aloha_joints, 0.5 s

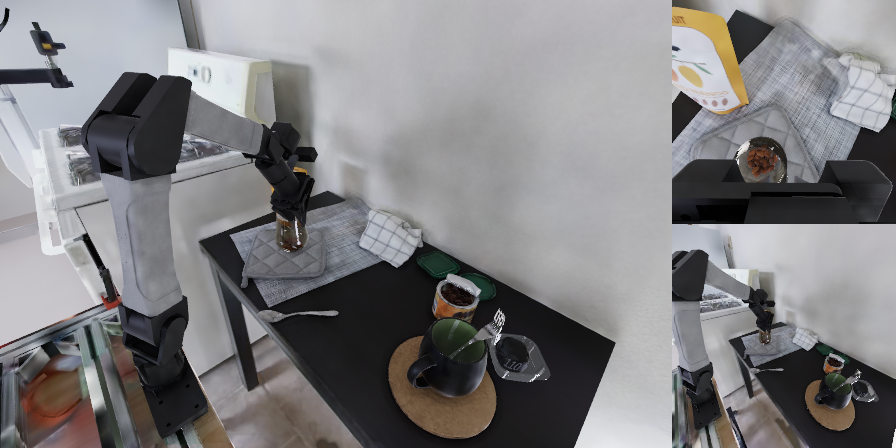R joints 27 103 73 -29 8 -2, 377 162 113, 52 11 -85, 40 -91 13, 30. Camera 22 -408 539, 54 64 -55, 77 -64 1
[0.463, 1.799, 1.276, -0.502, 0.132, -0.027, 0.40]

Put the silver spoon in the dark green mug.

[0.471, 1.717, 1.534, -0.919, 0.142, 0.099, 0.40]
